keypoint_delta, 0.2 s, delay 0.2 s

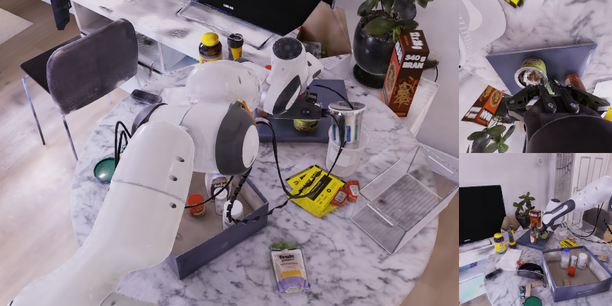R 193 946 974, 18 92 36, -97 12 20, 23. Camera 1039, 0 76 65, 100 0 0

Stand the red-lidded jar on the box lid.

R458442454506502486500501498
